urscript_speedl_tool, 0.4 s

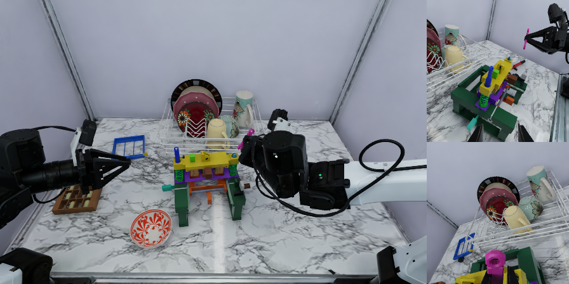R 97 381 462, -28 18 94, 84 53 14, 12. L -211 394 387, 86 19 48, 52 -25 -82, 33. Camera 652, 1 64 77, 100 -2 0

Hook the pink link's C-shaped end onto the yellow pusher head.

speedl(in_tool([-0.080, 0.010, 0.052, 0.01, 0.27, 0.51]), a=5) # right
rq_move(255) # right
speedl(in_tool([0.000, 0.000, 0.000, 0.00, 0.00, 0.00]), a=5) # left
rq_move(165) # left
